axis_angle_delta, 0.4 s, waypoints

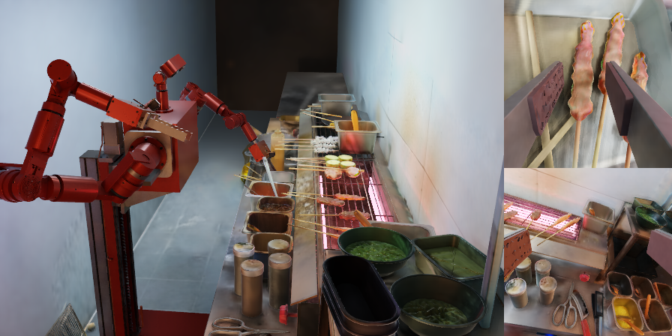R 181 -484 531, 93 -2 -38, 10 -96 27, 94. L 343 553 39, 55 -24 -80, -12 -97 21, 33. Camera 477 -1712 904, -10 93 -34, 99 11 0

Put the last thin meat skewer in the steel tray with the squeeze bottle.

right position: 0.0 0.0 0.0
left position: -1.3 0.3 7.6; rotation: -0.38 0.90 -0.19 3.2; gripper: 3.2
